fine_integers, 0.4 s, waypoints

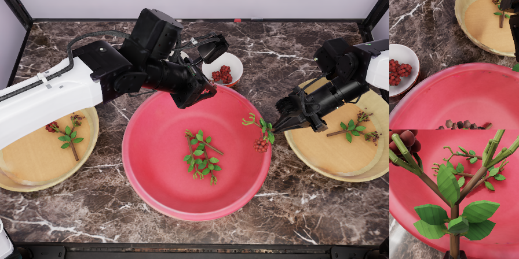R 284 -182 122, -28 73 -62, 93 37 2, 6. L 347 -19 195, 26 -69 -67, -89 -44 12, 30. Camera -2 2 706, 44 1 -90, 1 -100 -1
28441,-18201,12240,-12963,-19375,-6506,598,34683,-1882,19508,21446,-12497,8498,2952

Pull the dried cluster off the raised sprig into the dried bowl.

28384,-18680,11657,-16709,-15178,-4304,0,46812,4658,16115,26007,-4473,9005,2808
